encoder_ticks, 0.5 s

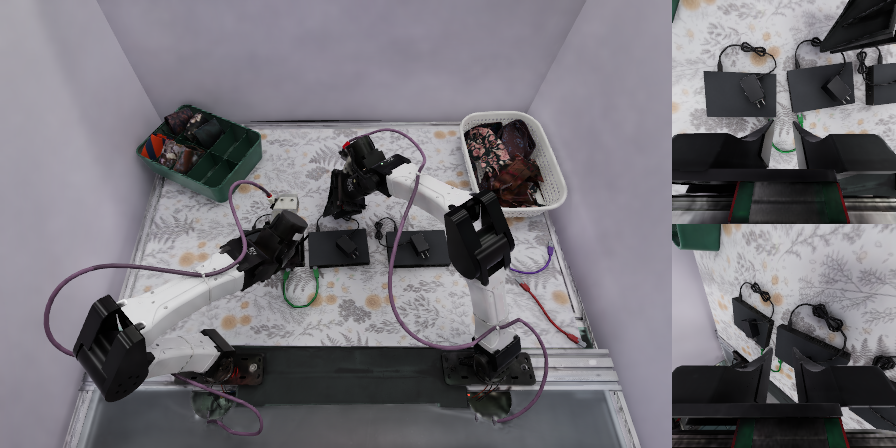R joints 34 121 97 -32 -23 35, 368 49 96, 20 61 -77, 18 -79 -58, 30. L joints -43 68 44 -29 -22 -32, 246 140 113, 68 -11 -73, -8 -99 8, 30. Camera -188 19 950, 52 2 -85, 0 -100 -2
2436,3424,3147,1682,1785,2446,30,1560,2819,2554,1723,1797,1683,30

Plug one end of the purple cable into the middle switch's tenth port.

2370,3259,2961,1715,1817,2339,30,1629,3043,2755,1656,1999,1721,30
